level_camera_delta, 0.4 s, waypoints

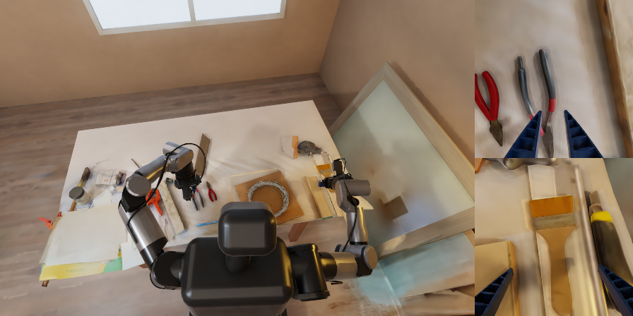R 464 1133 628, 4 81 59, 100 -7 3, 101. L -252 1116 562, 5 98 -20, -97 0 -23, 25. Camera 1177, -1 82 57, 100 2 0

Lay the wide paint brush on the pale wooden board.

R508499503498502497501 L500500500500500500501
